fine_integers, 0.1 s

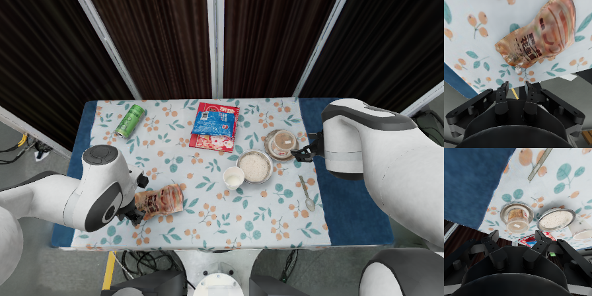R 539 -284 125, 41 40 -82, -70 72 0, 85. L 268 272 86, -30 9 -95, -29 -96 0, 40. Camera 188 -23 878, 39 1 -92, 5 -100 1
53865,-28435,12539,-9612,23770,3069,8492,26774,27200,8606,-30206,4422,4864,4006

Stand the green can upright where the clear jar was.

53869,-28436,12542,-9607,23771,3066,8500,26979,27262,8754,-30241,4431,4803,4396
